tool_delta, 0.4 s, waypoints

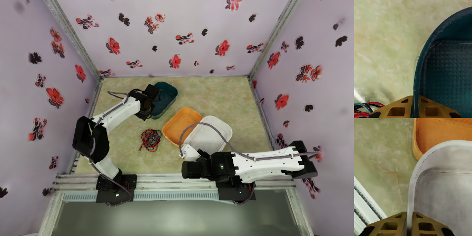R 76 696 193, -27 83 49, 61 -25 75, 3. L -180 732 461, -19 91 36, 57 -20 80, 3. Camera 851, 0 86 51, 100 0 0

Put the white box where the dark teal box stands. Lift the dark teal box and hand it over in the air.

R502509496497502499497 L512506478494500499497
